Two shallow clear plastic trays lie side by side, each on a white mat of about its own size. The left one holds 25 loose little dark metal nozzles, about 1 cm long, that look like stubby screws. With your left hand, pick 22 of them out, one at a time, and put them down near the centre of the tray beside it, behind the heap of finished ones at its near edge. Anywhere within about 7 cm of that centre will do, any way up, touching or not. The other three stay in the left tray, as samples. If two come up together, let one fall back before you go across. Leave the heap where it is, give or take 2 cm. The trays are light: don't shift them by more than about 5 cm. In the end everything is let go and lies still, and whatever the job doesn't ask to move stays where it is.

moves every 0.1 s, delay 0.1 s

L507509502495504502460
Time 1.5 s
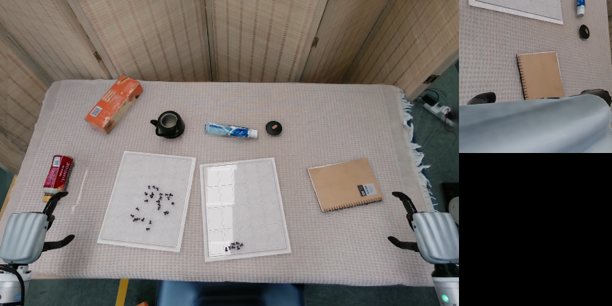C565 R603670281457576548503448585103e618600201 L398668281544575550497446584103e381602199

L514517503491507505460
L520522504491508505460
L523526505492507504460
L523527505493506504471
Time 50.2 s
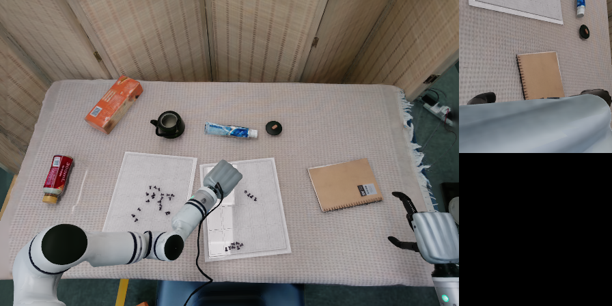C565 R603670281457576548503448585103e618600201 L500703310519598491560496580008e435609256

L517520502500504501500
L514517501500503501500
L512513501500503501500
L509511499500503500500
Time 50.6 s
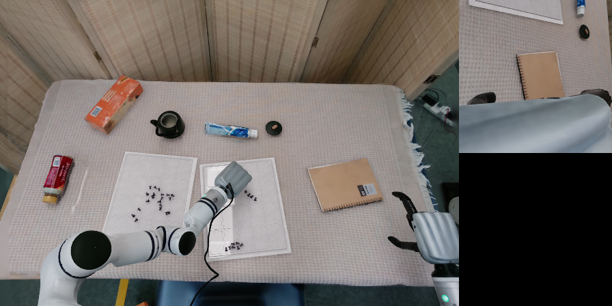C565 R603670281457576548503448585103e618600201 L506710312517598491564497577008e441616255

L505510499500503500500
L502511498
L502509499500502501500
L503509499
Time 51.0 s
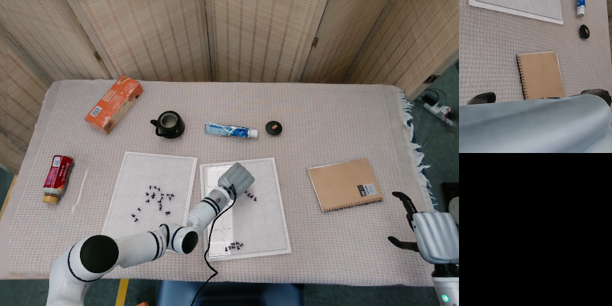C565 R603670281457576548503448585103e618600201 L508714312516598491566496575008e443619253

L503509499500502501500
L502508498
L501504498
L501502499
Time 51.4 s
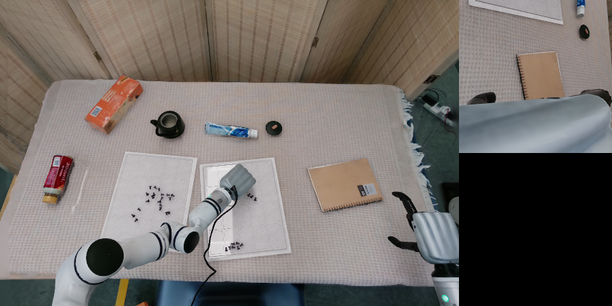C565 R603670281457576548503448585103e618600201 L508716312514599491568497573008e444622252

L501501499
L501501498
L501501498
hold
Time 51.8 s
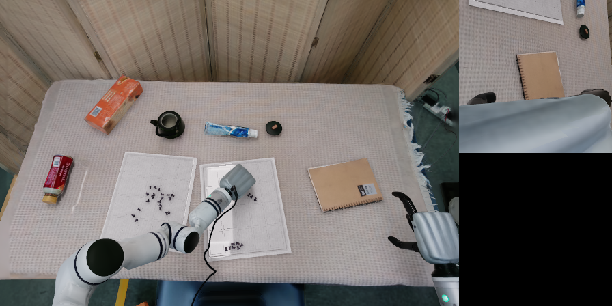C565 R603670281457576548503448585103e618600201 L509716312514599491568497573008e444622252

hold
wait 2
L500494500499498499520
L500487500499495498520
L490474500500494498509
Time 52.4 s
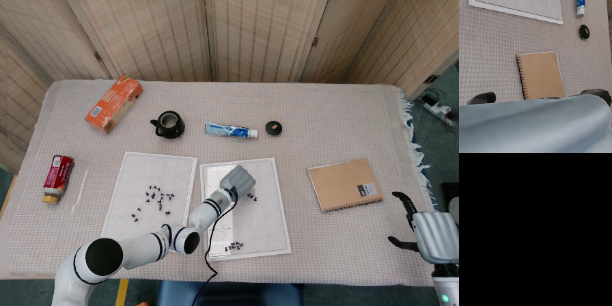C565 R603670281457576548503448585103e618600201 L509716311515598489566498575013e443620253

L479466497500494498500
L463464495501493499500
L452466492500493499500
L448468490500493499500
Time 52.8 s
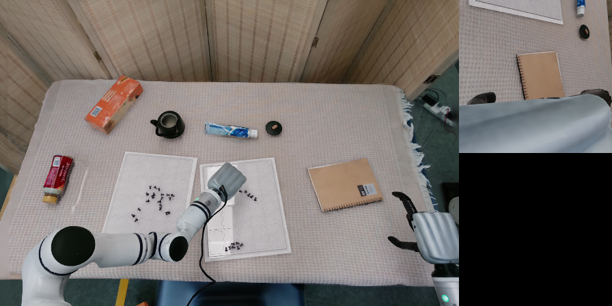C565 R603670281457576548503448585103e618600201 L499703308519598490560496580016e434609255

L447467491500493499500
L454479491500494499500
L459491494500494499500
L465498492500495499500
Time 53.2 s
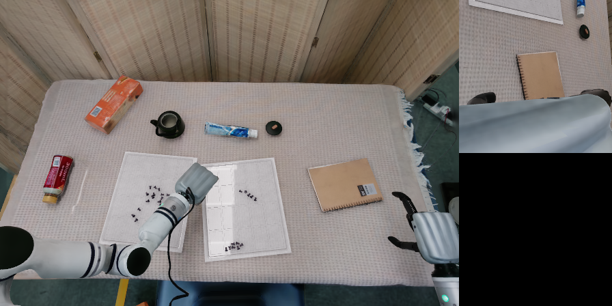C565 R603670281457576548503448585103e618600201 L480693303522597492552495585016e419599253

L464500492500495500500
L463501491500495499500
L464502492500496499500
L464504493500495500500
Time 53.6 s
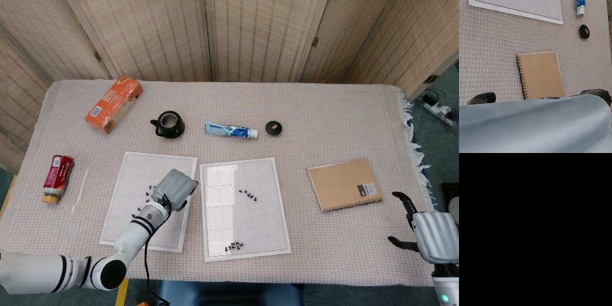C565 R603670281457576548503448585103e618600201 L467693299525597493547495588016e409599247

L464505492499495500500
L466505491499496500500
L465507492500496500500
L464510491500495499500
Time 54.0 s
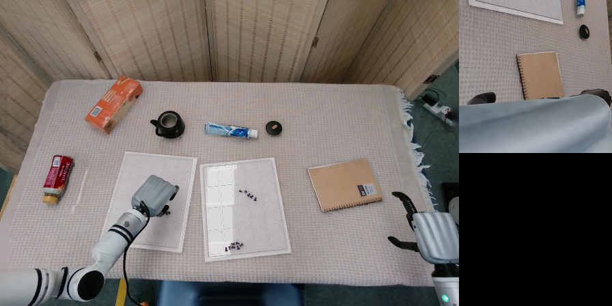C565 R603670281457576548503448585103e618600201 L454695296526596494541495591016e401599241

L464510492500495500500
L465511492500495500500
L465513493500495500500
L466515492499496501500
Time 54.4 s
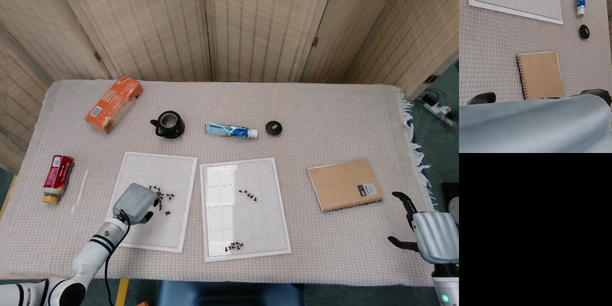C565 R603670281457576548503448585103e618600201 L440700292529596495535494594016e395601234

L471518492499496500500
L475520493499496500500
L479519493500497500500
L484514495500498500500
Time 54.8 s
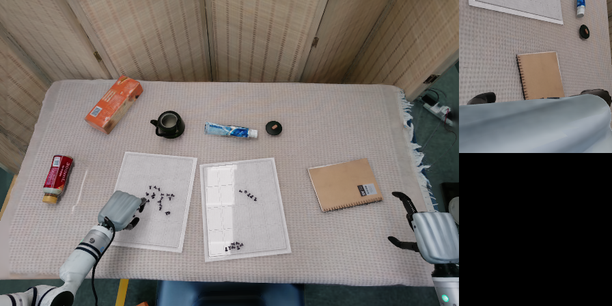C565 R603670281457576548503448585103e618600201 L429707289530595496529495596016e392606229

L489514497499497500500
L494513499500497499500
L497512498500497499500
L497509498
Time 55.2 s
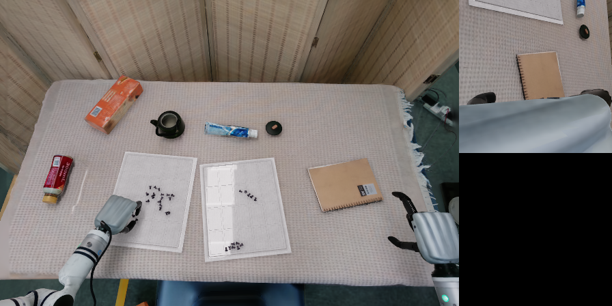C565 R603670281457576548503448585103e618600201 L425712288531595497525495597016e392610227

L498507499500498500500
L498505500
L499505500
L499506501
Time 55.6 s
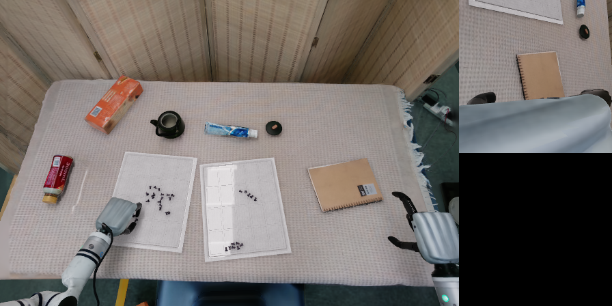C565 R603670281457576548503448585103e618600201 L425715288531595498523495597016e392613227

L500507500
L500505500
L499502499
hold
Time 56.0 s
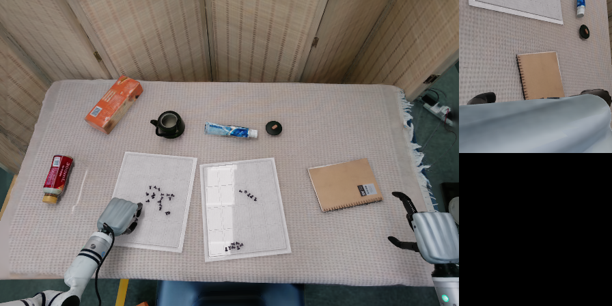C565 R603670281457576548503448585103e618600201 L425717288531595498523495597016e393615226

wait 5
L498500501
L498500501
hold
hold
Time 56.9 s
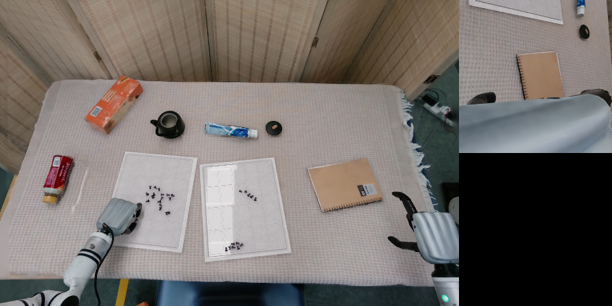C565 R603670281457576548503448585103e618600201 L424717288531595498523495597016e393615226

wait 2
L500501501500500500495
L499502501500500500495
L501502500500500499495
L502502499499500499495
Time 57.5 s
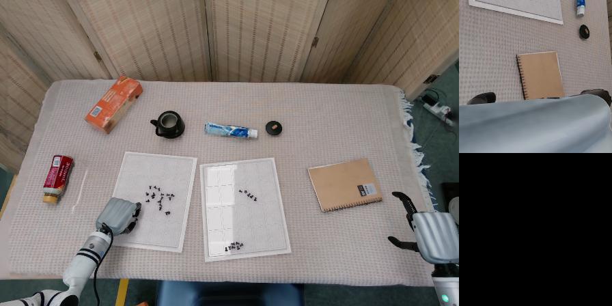C565 R603670281457576548503448585103e618600201 L424717288531595498523495597016e393615226

L501502499499500500495
L501501499500500500495
L501494499500508500495
L501487500500516500495
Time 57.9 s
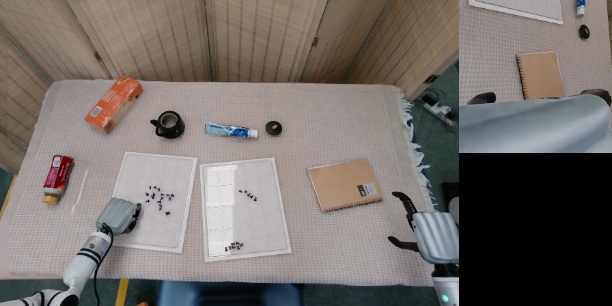C565 R603670281457576548503448585103e618600201 L425717288532595496525495597011e393614227

L495465503501519502495
L495447503501519502509
L495463504502511502496
L495488504502503502500
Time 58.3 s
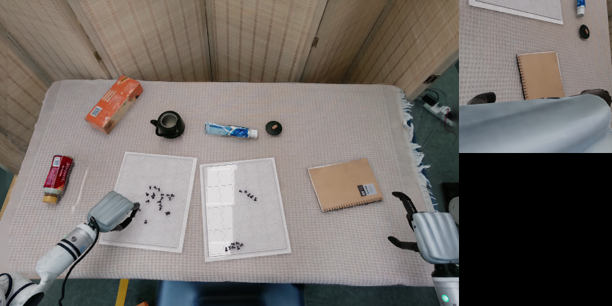C565 R603670281457576548503448585103e618600201 L425703288531595489547495588000e391601230

L500501498
L500500500
hold
L500500500500500500509
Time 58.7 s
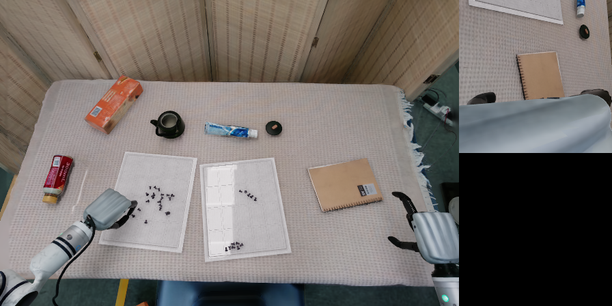C565 R603670281457576548503448585103e618600201 L424702288530595489548495587000e391599230

hold
L507509499500501500524
L513516497500502500524
L516517496499503500513
L512513498500502500505
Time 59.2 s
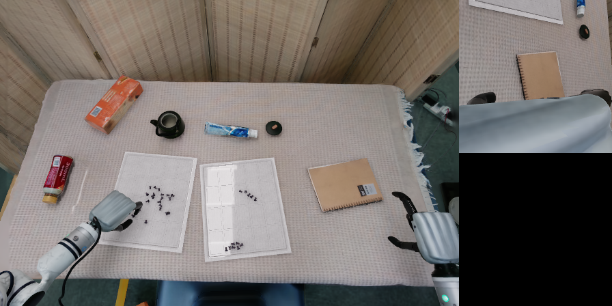C565 R603670281457576548503448585103e618600201 L427706287529595488550495586016e392602230

L509507500
L507507499500501499500
L505507500
L504508499500501500500
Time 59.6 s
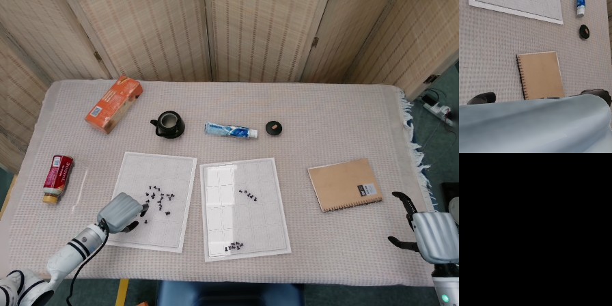C565 R603670281457576548503448585103e618600201 L430709287528595488552495585017e393606231

L504507499500502500500
L504507499
L504507499500501500500
L504506499
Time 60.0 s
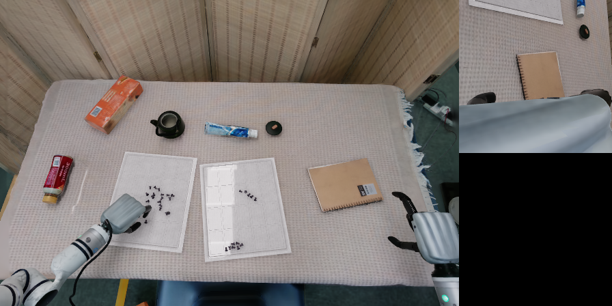C565 R603670281457576548503448585103e618600201 L431712287528595487554495584017e394609231

L503503500
hold
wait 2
L502503500499501500500
L504505500
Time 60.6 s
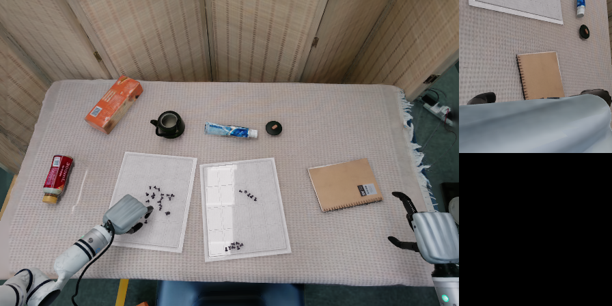C565 R603670281457576548503448585103e618600201 L432714287528595487554496584017e395610232

L504505500
L502505499
L500506500
L500506500
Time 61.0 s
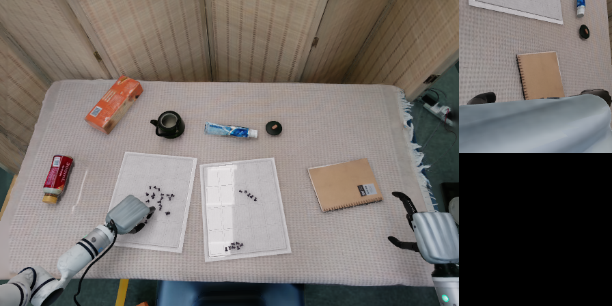C565 R603670281457576548503448585103e618600201 L433716287528595486555496584017e395611232

L501504499
hold
hold
hold
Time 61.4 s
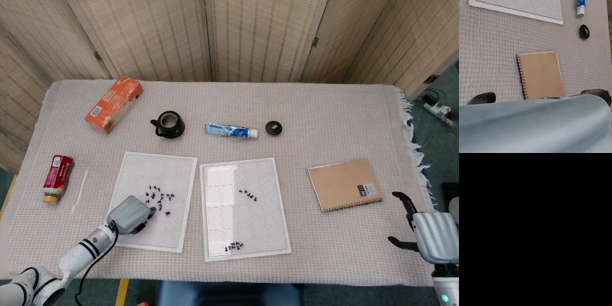C565 R603670281457576548503448585103e618600201 L433717287528595486555496584017e396613232

hold
L500501500500501499495
L500502500500501499495
L500502500500500500495
L500503499500500500495
L500502499500500500495
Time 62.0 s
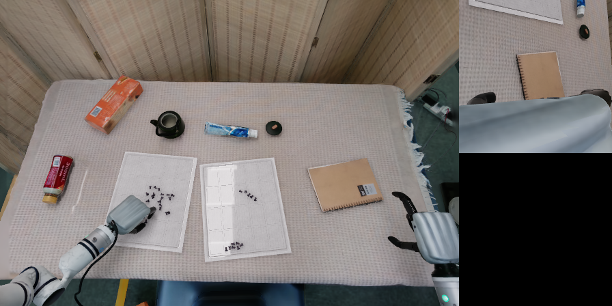C565 R603670281457576548503448585103e618600201 L433717287528595487555495583016e396614232

L500502499499500500495
L500494499499508500495
L500486499500516500495
L505477505502519501495
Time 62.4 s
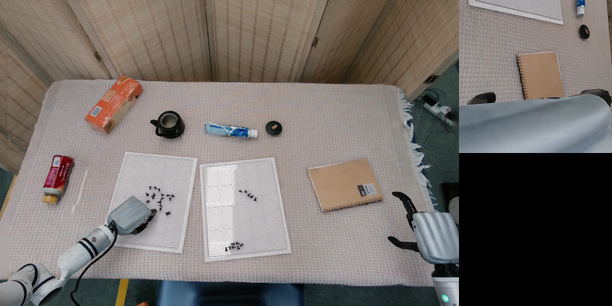C565 R603670281457576548503448585103e618600201 L434716286528594483561496579010e397613233

L514473507502519501495
L511483506502512500509
L502494503501504500500
hold
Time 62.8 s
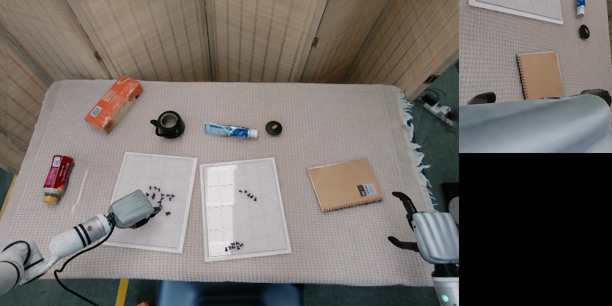C565 R603670281457576548503448585103e618600201 L437709287524595480576495565010e399608238

hold
hold
hold
hold
hold
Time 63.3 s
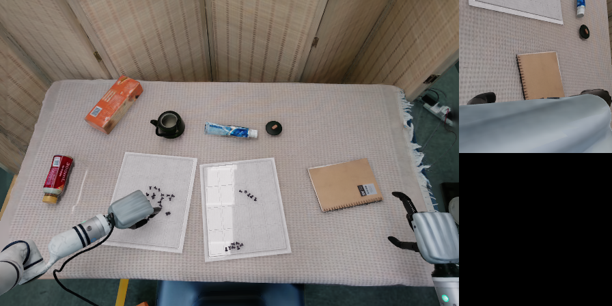C565 R603670281457576548503448585103e618600201 L437709287524595479576495565010e400607238

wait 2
L520487504501499501500
L541474507501498502500
L553465509501498500500
L550467508501498501500
L544480505
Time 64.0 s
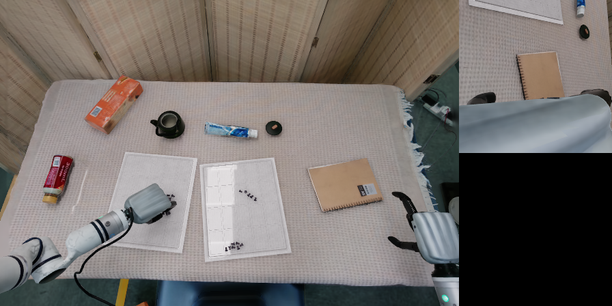C565 R603670281457576548503448585103e618600201 L453699290521596482575495566010e401597242

L539491504499499500500
L535498503500498501500
L539500502
L540502501499499499500
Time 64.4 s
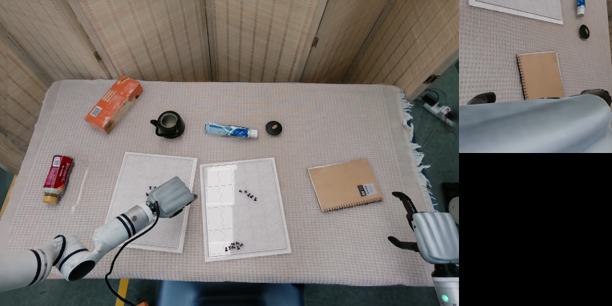C565 R603670281457576548503448585103e618600201 L468695294520597485574496568009e406595245

L539502503
L539504502499499500500
L538506503
L539505502500499500500
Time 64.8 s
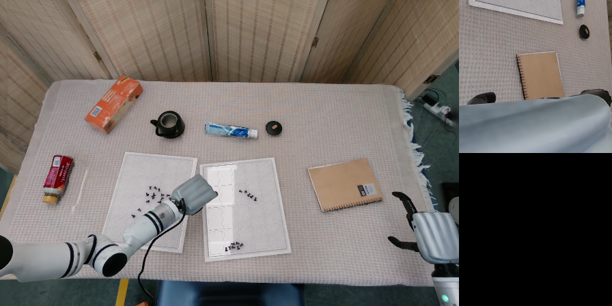C565 R603670281457576548503448585103e618600201 L482696296519597485572497569009e415598251

L538506504
L539508503500499500500
L536510503501499501500
L536512502
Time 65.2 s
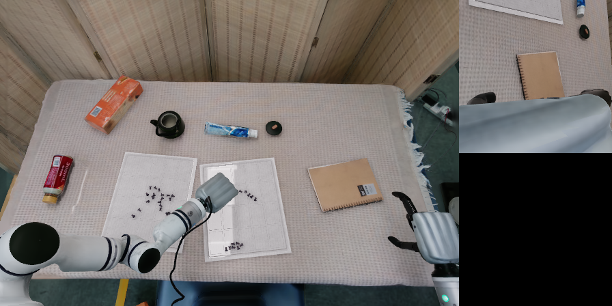C565 R603670281457576548503448585103e618600201 L497699298518597486571497570009e429602256

L536514503500499501500
L535514503
L533516501501500500500
L525518501
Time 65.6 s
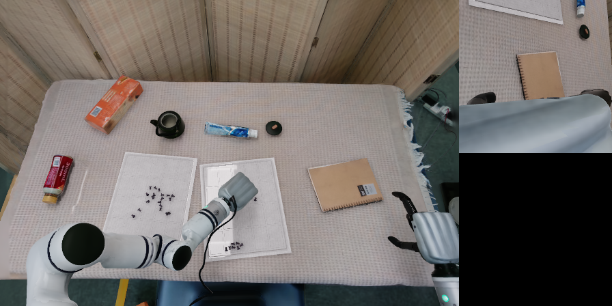C565 R603670281457576548503448585103e618600201 L511705301517598488570497571009e442608257

L520517499500499501500
L517514500
L515511499
L509510499
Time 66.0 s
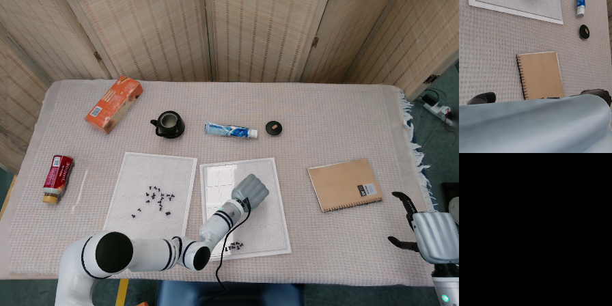C565 R603670281457576548503448585103e618600201 L518710302516598489569497572009e451614255

L505509499500499501500
L504509498
L504508498
L503508499
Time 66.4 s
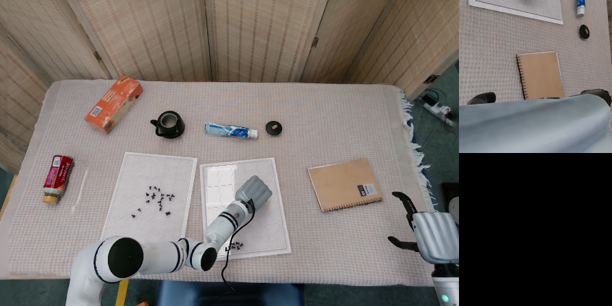C565 R603670281457576548503448585103e618600201 L520714302515598490569497572009e454618253

L503508499
L502507498
L501505498
L500503498
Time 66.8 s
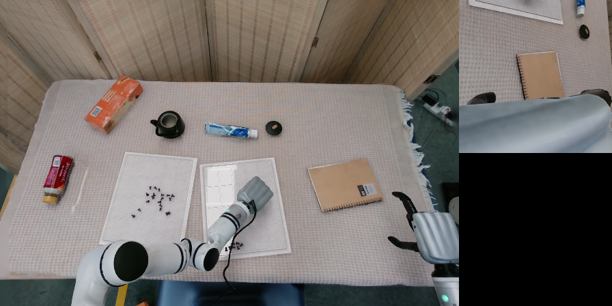C565 R603670281457576548503448585103e618600201 L521716302515598490569497572009e455620252

L500502498
L499501499500499500495
L499501499500499500495
L500501498500500500495
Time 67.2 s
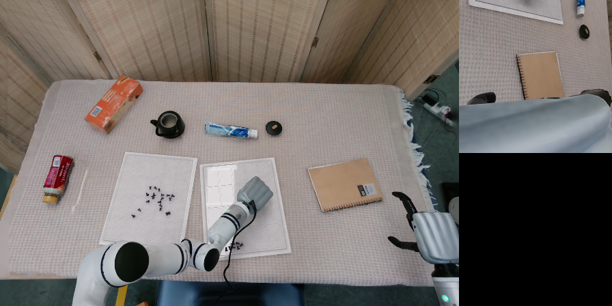C565 R603670281457576548503448585103e618600201 L521716302515598490569497573009e455620252

L500501498500500501509
hold
hold
hold
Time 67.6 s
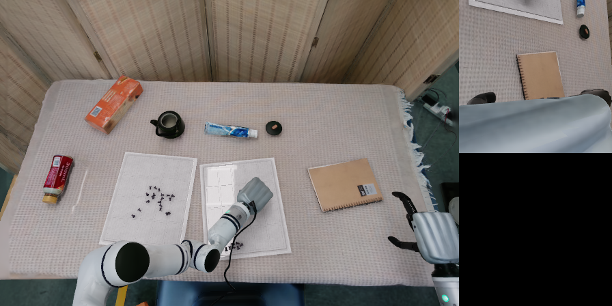C565 R603670281457576548503448585103e618600201 L521717302514598490568497573009e455620252

hold
L500494500500497499519
L500487500500494498519
L490474502500493498509
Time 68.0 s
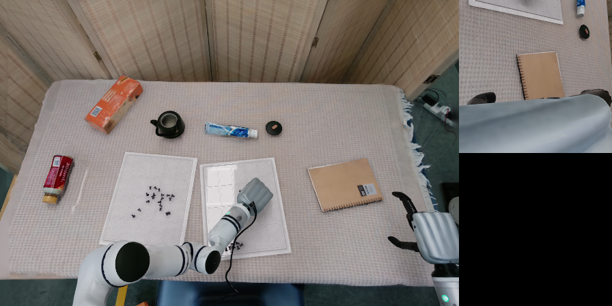C565 R603670281457576548503448585103e618600201 L521716301515598490566497575013e455619252

L478466503500492498500
L463464504500491498500
L452466503500492498500
L446467503500492498500
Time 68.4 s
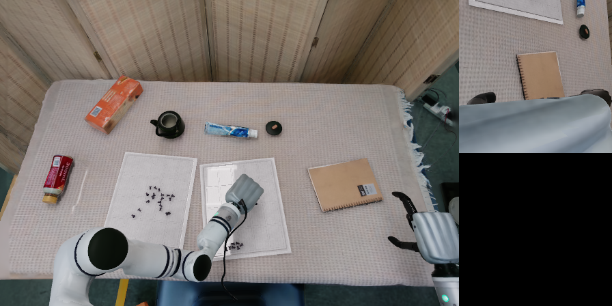C565 R603670281457576548503448585103e618600201 L511703300519598491558496581017e447609256

L446466502500491499500
L453479502500493499500
L459491502501494499500
L459498500500494500500
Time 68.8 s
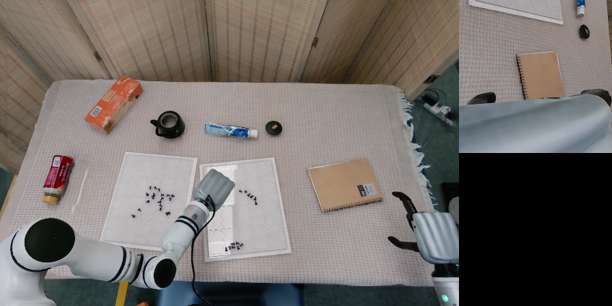C565 R603670281457576548503448585103e618600201 L492693300522597493550495587017e432600257

L474498500500496500500
L473499501500496499500
L468501500500496499500
L458503501500494500500
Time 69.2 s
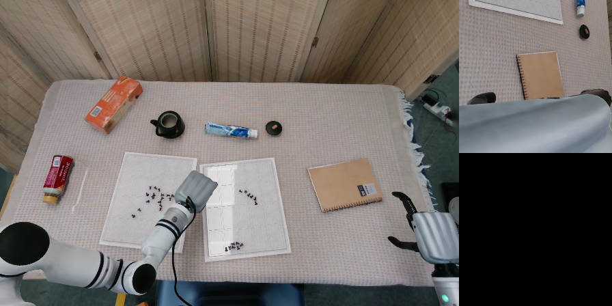C565 R603670281457576548503448585103e618600201 L480693299524597494545494589017e424599255

L474501501500496500500
L473502500500496500500
L468503499500496499500
L459506500499495500500
